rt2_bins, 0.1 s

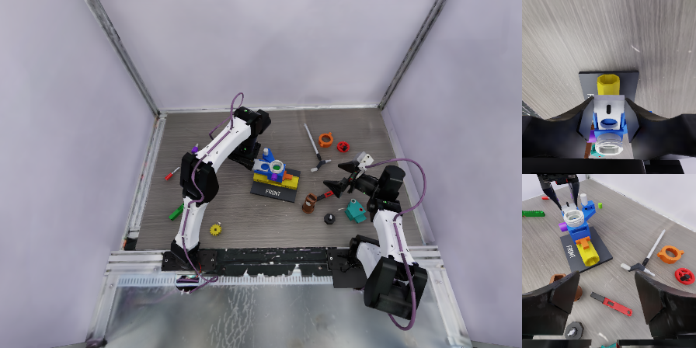R 266 -231 175, 65 74 -15, 75 -66 1, 88. L 351 76 127, 6 24 -97, 96 -27 -1, 48. Camera -164 11 956, 49 2 -87, -1 -100 -3

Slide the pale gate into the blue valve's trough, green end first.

0 128 128 128 128 128 128 0 128 127 128 128 128 128 244
